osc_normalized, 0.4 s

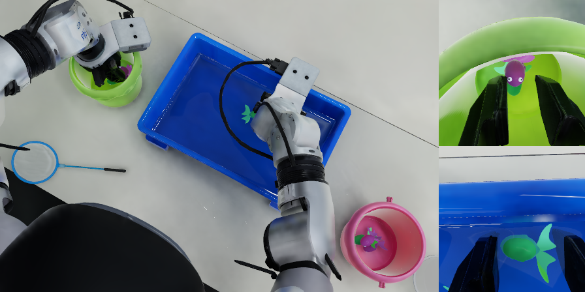R 387 -35 21, 47 1 -88, -5 -100 -3, 45. L 315 252 45, 13 -15 -98, -71 -70 2, 25. Camera 111 -44 744, 22 11 -97, 44 -90 0

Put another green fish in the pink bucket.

[0.004, 0.000, 0.002, -0.003, -0.006, 0.004, 0.23, 0.000, -0.001, 0.003, 0.000, 0.000, 0.000, 0.35]
